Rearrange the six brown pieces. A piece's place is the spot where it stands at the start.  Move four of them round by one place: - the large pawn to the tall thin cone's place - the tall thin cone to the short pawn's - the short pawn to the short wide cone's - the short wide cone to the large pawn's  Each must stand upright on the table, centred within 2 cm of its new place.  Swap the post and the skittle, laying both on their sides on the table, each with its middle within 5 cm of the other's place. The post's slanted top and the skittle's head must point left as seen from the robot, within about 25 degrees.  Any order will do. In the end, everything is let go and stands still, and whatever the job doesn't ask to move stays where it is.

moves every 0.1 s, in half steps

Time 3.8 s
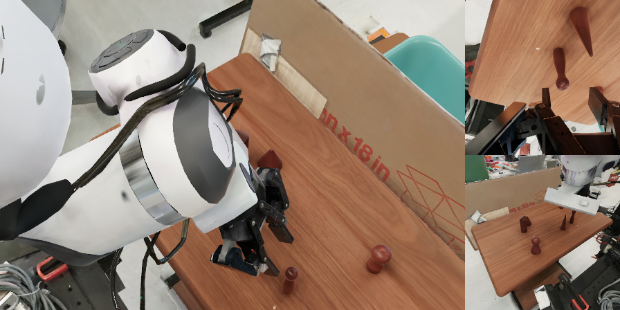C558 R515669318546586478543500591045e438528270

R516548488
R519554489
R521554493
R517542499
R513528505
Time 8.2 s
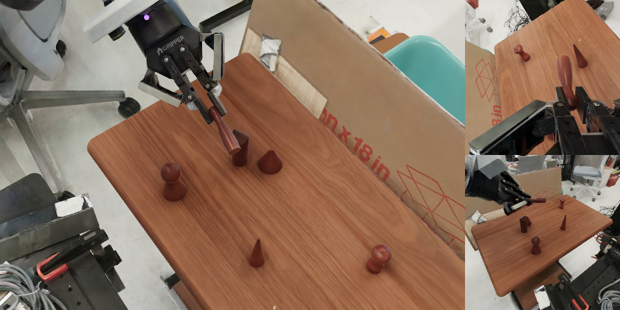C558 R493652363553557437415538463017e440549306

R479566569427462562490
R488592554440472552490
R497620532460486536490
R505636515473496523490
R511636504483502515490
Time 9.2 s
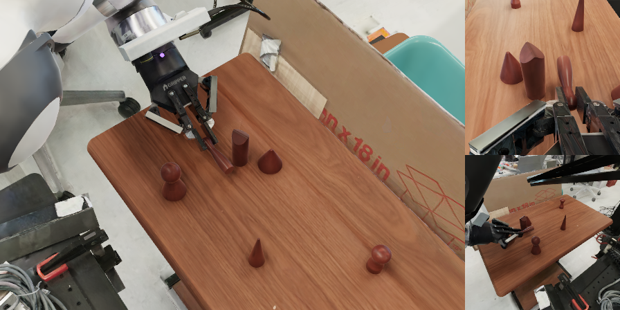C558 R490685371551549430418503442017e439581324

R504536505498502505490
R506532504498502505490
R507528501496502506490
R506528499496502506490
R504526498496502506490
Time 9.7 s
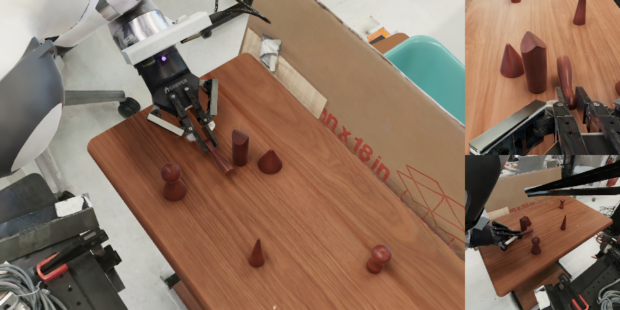C558 R490687372551550430418503443017e439583325

R504524498496502506490
R504522498496502506490
R504520498496502506490
R504518498496502506490
R503518497496502506490
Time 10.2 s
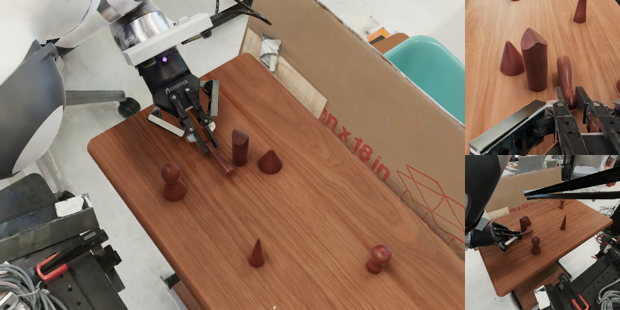C558 R490688372551550430418503443017e439584325

R503516497495502504490
R503512497
R501506497
hold
R497496499
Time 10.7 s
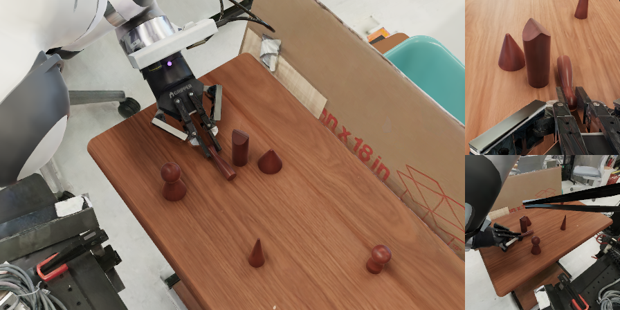C558 R491691372549550429418500443017e439587325

R497496499
R497494497
R498496496
R499496498
hold
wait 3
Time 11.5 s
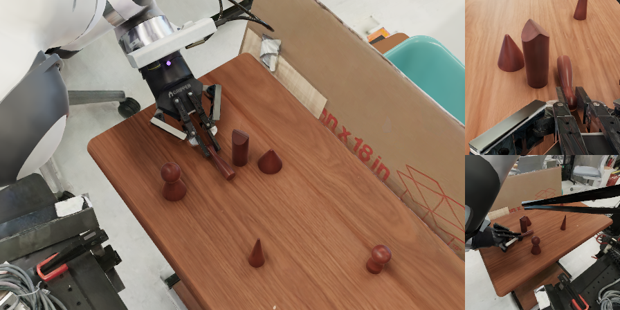C558 R491690371549549428418500443017e439588325

R499496498501500502523
R499494498501500502523
R495482504501498502523
R492470510501498502516
R486442526501488502507
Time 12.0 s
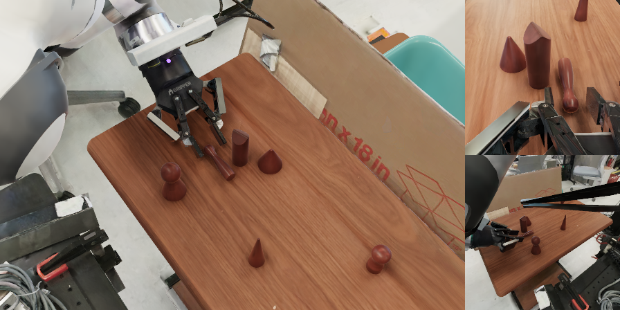C558 R491689372550549429418500443040e438587325

R478418539503480501500
R478410543501470502513
R481410540500464500513
R495428527499462498511
R504450514499462498500
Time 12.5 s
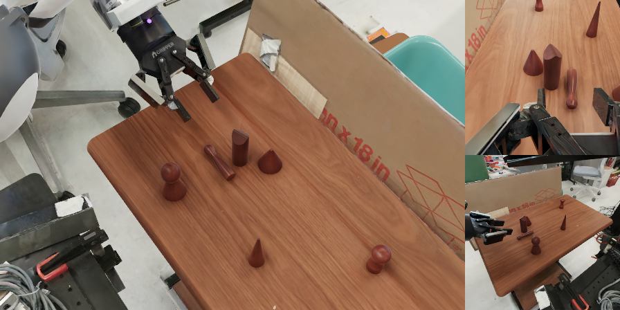C558 R488674382560550437427500431053e435577325

R509474500500472500500
R511492490500480500500
R510500489501486502500
R511504490501490502500
R509504491501492502500
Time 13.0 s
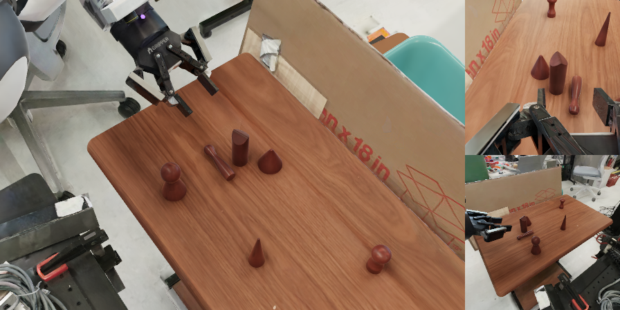C558 R488672382565549441433500426053e435571323

R508502494503492501500
R506502495503494501500
R504500494
R500500496
hold
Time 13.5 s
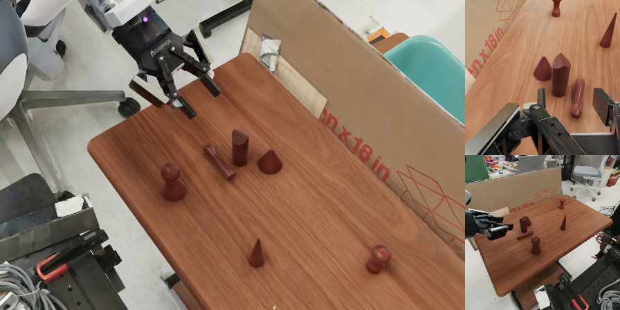C558 R489672381566550444435500424053e436569322

hold
hold
hold
hold
hold
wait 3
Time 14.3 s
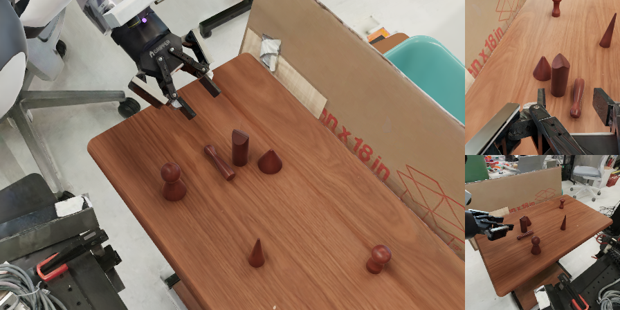C558 R489672381566550444435500424053e436569322

R507508497
R513512490
R530524475
R542536463
R552546451
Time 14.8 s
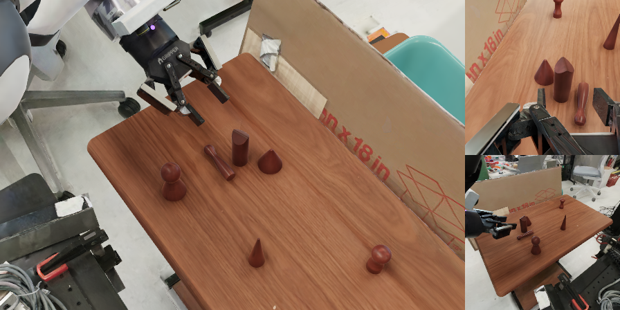C558 R492673379567549444435501424053e436569321

R558550445
R552548450
R542542457
R526532470
R513522481
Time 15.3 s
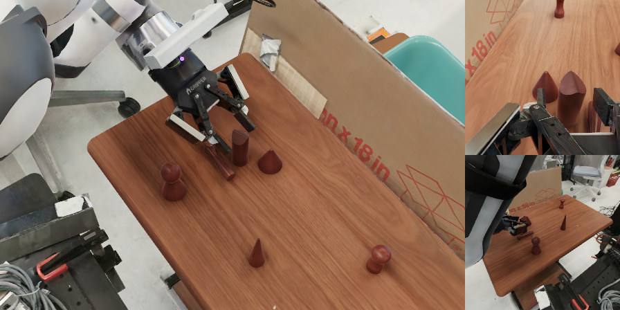C558 R503681370566549444435501424053e441570319

R502514490
R498510496
R497508497
R497508497
R497506497501500502460
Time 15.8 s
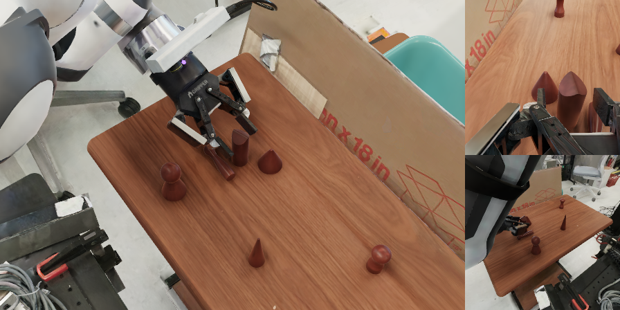C558 R503682369566549444435501424052e442570318

R497506497501500502460
R498506496501500502460
R499504498501500502460
R499502498500500500468
R499502498501500502473
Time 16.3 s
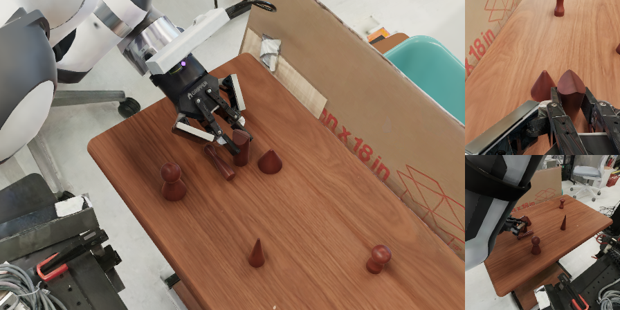C558 R503682369566549444435500424026e442570318

R497502499501500502473
R497502499501500502473
hold
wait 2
R497486499
R498472496502502499490
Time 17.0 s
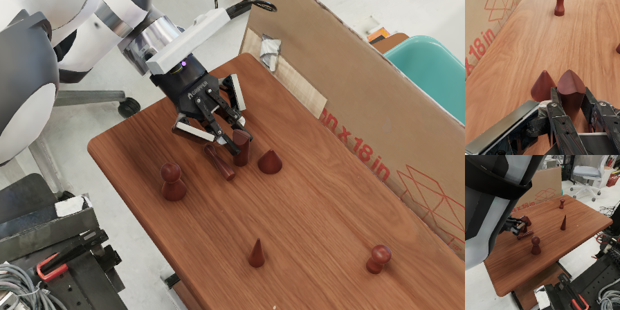C558 R503682369566550444435500424026e442570318

R502440486515512491490
R508410474527522483490
R514396454547538474490
R517396437564550466490
R519422421574562459490
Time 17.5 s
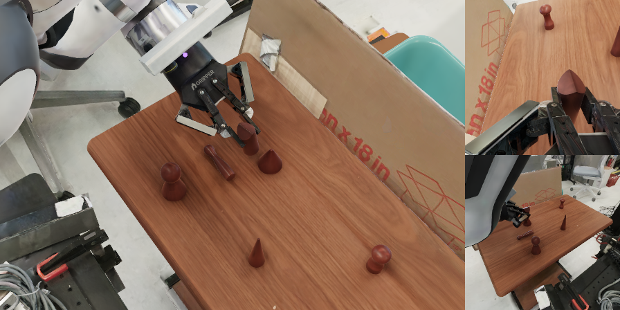C558 R506671365563555445425528441026e443559311

R518448410580570454490
R516470407579576452490
R516480407579580452490
R518482410578582451490
R520480414577584451490
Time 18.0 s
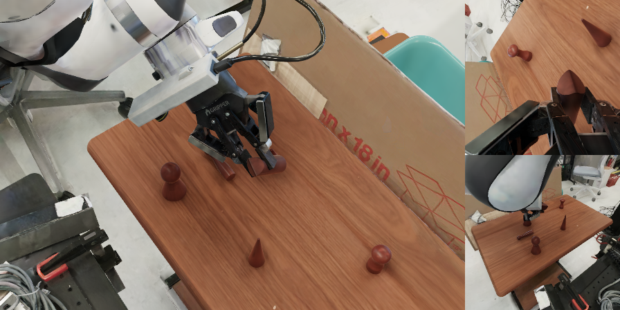C558 R511669350555565448426567505026e444546299

R519476416575588452490
R519476416573590453490
R520474418571592454490
R522474419569594455490
R522476419566598456490
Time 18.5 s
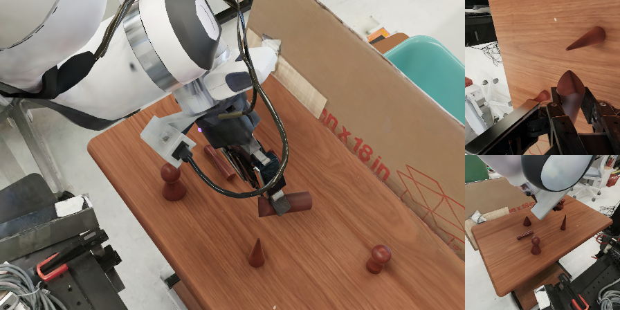C558 R515669334546574451470565570026e442538290

R523476421564598457490
R524476423562600458490
R522476424560602459490
R523480426556604459490
R523484426554606460490
